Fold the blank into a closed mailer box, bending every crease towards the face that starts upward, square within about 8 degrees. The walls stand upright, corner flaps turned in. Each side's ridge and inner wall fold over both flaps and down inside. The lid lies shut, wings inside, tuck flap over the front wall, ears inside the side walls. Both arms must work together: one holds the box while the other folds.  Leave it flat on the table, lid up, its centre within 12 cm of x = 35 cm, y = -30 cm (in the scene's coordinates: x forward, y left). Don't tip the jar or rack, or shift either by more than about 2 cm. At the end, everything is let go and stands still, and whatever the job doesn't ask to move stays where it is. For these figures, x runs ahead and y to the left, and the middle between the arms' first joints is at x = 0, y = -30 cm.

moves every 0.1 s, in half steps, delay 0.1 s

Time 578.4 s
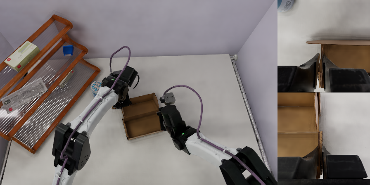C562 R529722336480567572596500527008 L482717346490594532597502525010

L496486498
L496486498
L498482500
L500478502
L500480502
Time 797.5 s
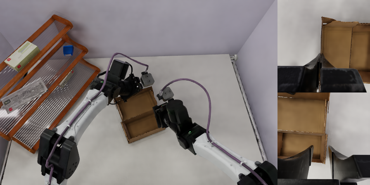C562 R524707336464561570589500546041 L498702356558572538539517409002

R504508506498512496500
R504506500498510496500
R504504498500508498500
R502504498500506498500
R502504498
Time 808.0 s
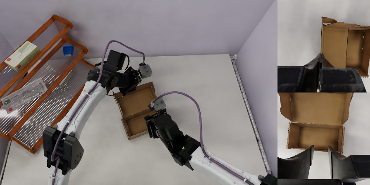C562 R514702324463557574589499545038 L498697359564571530538505408002

R443510485506512504500 L494538492478498499500
R431498485508510506500 L494536492482500499500
R432492489510512508500 L496534492484500499500
R434492491510512508500 L496534492486500499500
R438504495508510508500 L496534494486498499500
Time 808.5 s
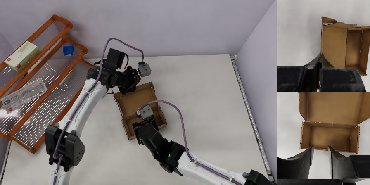C562 R502704318464556575589497545038 L498698358565571527538500407002

R450510506508510506500 L496532496488498501500
R455512512508512506500 L496522498492498502500
R465508510508510506500 L498508498
R468504509506508508500 L500496498
R470502509506508508500 L500494498
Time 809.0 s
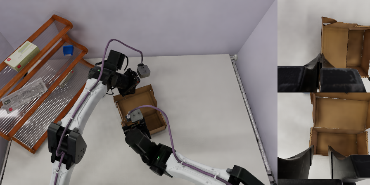C562 R495706317465554577590496544038 L497702358564573523539495408002

R468502509506508508500 L500494498
R466506506506506506500 L500494500
R468508505506506506500 L500494500
R470508505506506506500 L500494500
R472506505506506506500 L500494500
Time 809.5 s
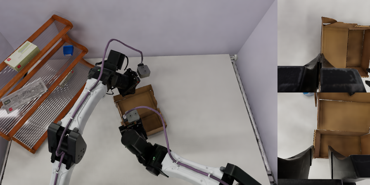C562 R491707317465552578590497543038 L497702358564573523539495408002

R478504505504506506500 L500494500
R482502505504506506500 L500494500
R484500505504506506500 L500494498
R486502505504506506500 L500494500
R486502505504506506500 L500494498
R486504503504506504500 L500496500
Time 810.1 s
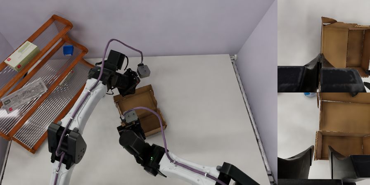C562 R490707318465551578590497543038 L497702358564573523539495408002

R488504503502504504500 L500496500
R492500502 L500496500
R498496502 L500496500
R500496502 L500496500
L500496500
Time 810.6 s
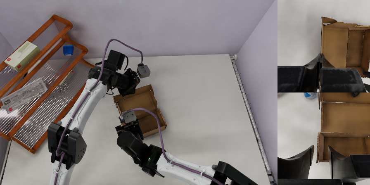C562 R488708318465550579591498541038 L497702358564573523539495408002

L500496500
L500496500
L500496500
L500496500
L500496500
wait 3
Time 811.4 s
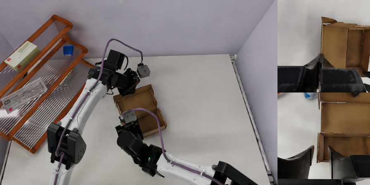C562 R488707318465550580591499541038 L497702358565573523539495408002

hold
R498506504496502498500
R496514508492502498500
R493522512488504495500
R497536512482506493500
R504548506482504491500
R508550502484502491500
R512548499488500493500
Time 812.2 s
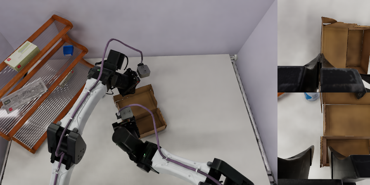C562 R485708320467552579592500539038 L497702358565573523539495408002

R508538498490500496500
R508536498492500496500
R508536500492500496500
R508538502492500496500
R506540502492500498500
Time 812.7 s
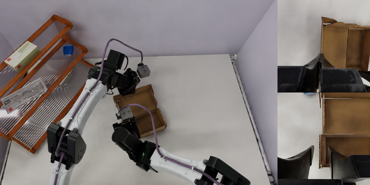C562 R485712320468555577592499539038 L497702358565573523539495408002

R504532502
R504524502
R502518502
R504514502
R504514502
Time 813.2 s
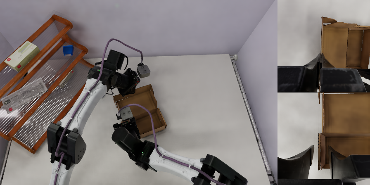C562 R486715320469556576592499539038 L497702358565573523539495408002

R504514500
R504514500
R504514498
R504512498
R504508498
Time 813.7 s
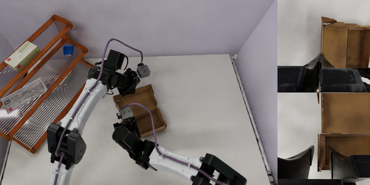C562 R486716321468557576592500539039 L497702358565573523539495408002

R504506498
R504506496
R504506496
R504506496
R504506498
R504504498
R504504498
R502502498
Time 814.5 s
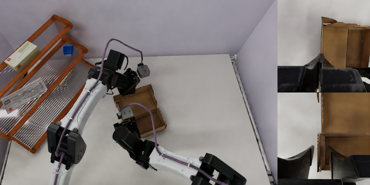C562 R486716321468557575592500539039 L497702358565573523539495408002

hold
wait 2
R498502500502498500500
R496506500504496502500
R496506500504496502494
R496508500504498502494
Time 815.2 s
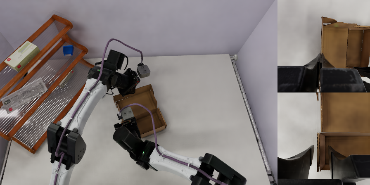C562 R486717321468557575592501539039 L497702358565573523539495408002

R494502500502498502487
R494500502502498500490
R494498500502498500488
R494500500502498500494
R492498500502498500491
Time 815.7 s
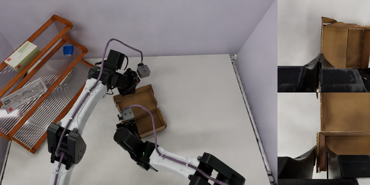C562 R486718321468557576592501539021 L497702358565573523539495408002

R492498500502498500494
R492496500502498500492
R492496500502498500495
R492494500502498500492
R494494498502498500493
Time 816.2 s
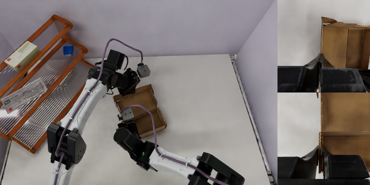C562 R486718321467557576592501539009 L497702358565573524539496408002

R494494498502498500494
R494496498502498500495
R494494500502498500495
R494494500502498500504
R496496500
R496496500
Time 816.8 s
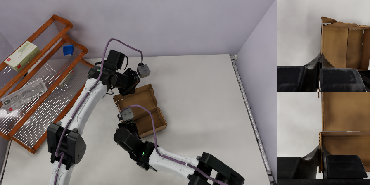C562 R486718321467557576592501539008 L497702358565573524539496408002

R496496500
R496496500
R496496502
R498496502
R498496502
R498496502
R498496502
R498496502
R498496502
R498496502
R498496502
R498496502
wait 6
R498498502500500500526
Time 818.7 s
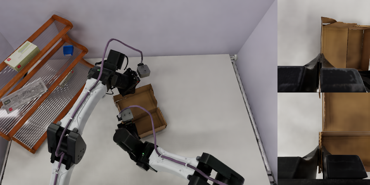C562 R486718320467556576592500540008 L497702358564573524539496408002

R498498502500500500526
R500498500500500500521
R502504498
R506506496
R506506496
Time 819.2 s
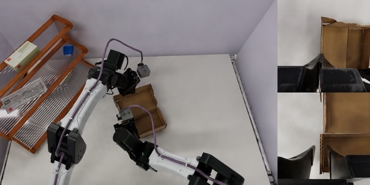C562 R485717321466555576592502540033 L497702358564573524539496408002

R506506496
R506506496
R506506496
R506506496
R506506496
R504506498
R504504498
R502504498
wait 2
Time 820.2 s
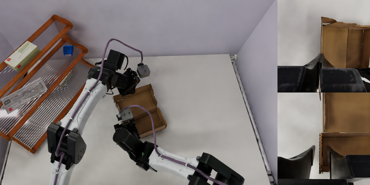C562 R485718321467556576592501540033 L497702358564573524539496408002

hold
R502492500
R502482498
R502472498
R498460500500502502500
R496444500
R492428502504502508500
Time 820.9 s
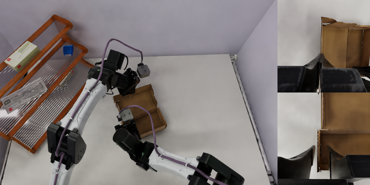C562 R487719320469559575592498540033 L497702358564573524539495408002

R492418500506502510500
R492416498506502510500
R509426480508502508500
R526438461508502508500
R542446448510504508500
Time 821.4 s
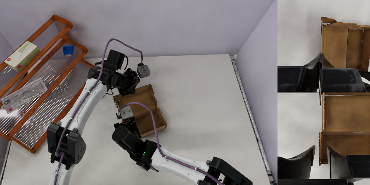C562 R486710318467557575591499541033 L497702358564573523539495408002

R559462439508504506500
R572478455508496506495
R583490472510484508495
R589494486512474509492
R582490494513464513495
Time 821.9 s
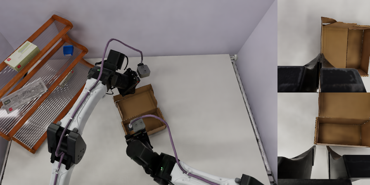C562 R496706308463555575590499545029 L497702358564573523539495408002

R570482497515460515492
R560482491515454515495
R554496498517446517486
R552512508519440517489
R549526514519434519483
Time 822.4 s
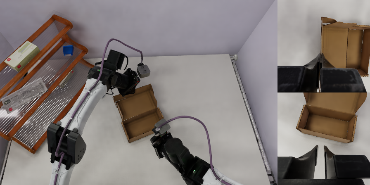C562 R518708308446550568579501561013 L497702358564573523539495408002

R540526510521432519490
R510510498519440519500
R492508494519446517500
R480508495519452517500
R488508497515466513500
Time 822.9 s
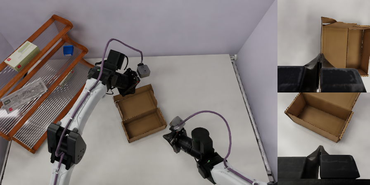C562 R528715312427543553561504579000 L497702358564573523539495408002

R496514500514474511500
R496506500514476511500
R498510502512478511500
R502514500508482508500
R496504504510486506500
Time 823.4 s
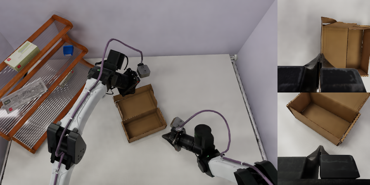C562 R528720313420539545551504586000 L497702358564573523539495408002

R490496508512488507500
R490494508510492506500
R489496512508494506500
R489494516508494506500
R489492516508494504500
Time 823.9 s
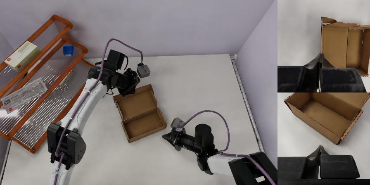C562 R528723314418538543548504588000 L497702358564573523539495408002

R489488516508494504500
R491482514510496506500
R492484510508496506500
R492486508508496504500
R494488506506496504500
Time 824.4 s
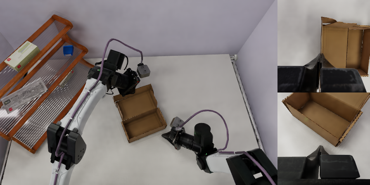C562 R528723315418537544548503588000 L497702358564573523539495408002

R494490504504496504500
R494492504504496504500
R498494504
R500496502
hold
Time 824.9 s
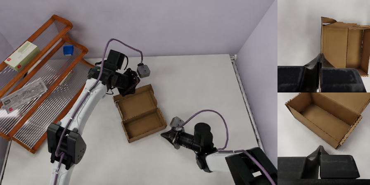C562 R527722315416534542546502589000 L497702358564573523539495408002

hold
hold
R500502504 L500496496506500502500
R498504508500500498500 L500492494510500504500
R496506510 L502482490518500509500
R496510510498500496500 L504460494530498509500
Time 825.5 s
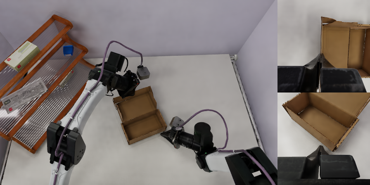C562 R526721316416534542545502589000 L497705356564574522539494408002

R496514508 L508444496540498512500
R496516508498500494500 L512438499545500514500
R496516510498500494500 L512440501543500514500
R496518510498500492500 L512452499539498514500
R496514506498502494500 L512462495537498514500
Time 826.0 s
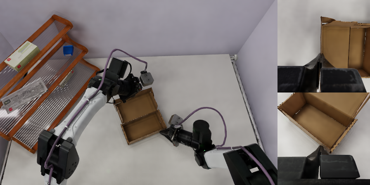C562 R526722318416534542545501589000 L498699352559573534538511408002

R498512504498502494500 L512466491536498512500
R498510502498502494500 L517466487534498512500
R498510502498502494500 L519464483532500511500
R498508502 L519466481532500511500
R498508504 L519470477532500511500
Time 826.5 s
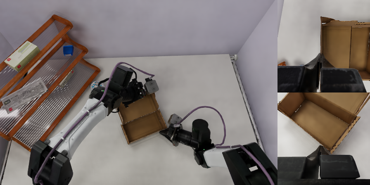C562 R525723318416535541544502590000 L499695349554571546537530412002

R498504504 L519472475530500511500
R500502506 L521476475528500509500
R500500506 L521480473524500509500
R502496506 L521484473522500507500
R500496506 L523486469518500507500
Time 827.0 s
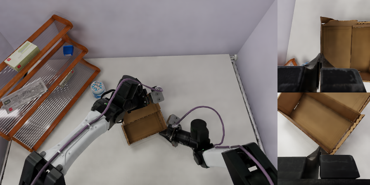C562 R525724318417538540545502590000 L501690345549566557534546418002

R500496504 L526488465516502507500
R500496504 L530492461514502505500
R500496504 L530498457514502505500
R500496502 L530504455512504505500
R500496502 L532508453510504504500
